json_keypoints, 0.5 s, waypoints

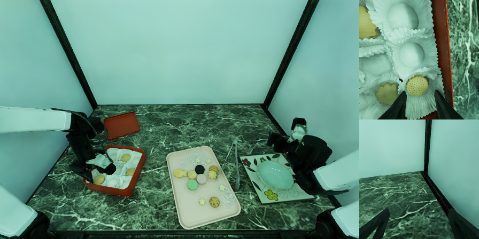R 352 -434 123, 96 -24 -15, -24 -97 -2, 94. L 208 330 43, -26 -11 -96, -92 34 21, 48. Camera -87 1 580, 76 1 -65, 0 -100 -1
{"right": {"points": [237.3, -405.2, 141.0, 366.4, -378.4, 123.9, 338.5, -489.3, 122.2]}, "left": {"points": [238.9, 342.7, 158.2, 176.6, 341.2, 50.2, 239.1, 318.3, 35.9]}}

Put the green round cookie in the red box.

{"right": {"points": [237.4, -405.1, 141.2, 366.5, -378.2, 124.3, 338.6, -489.1, 122.5]}, "left": {"points": [243.1, 338.4, 198.4, 182.1, 336.1, 89.8, 243.7, 313.5, 76.3]}}
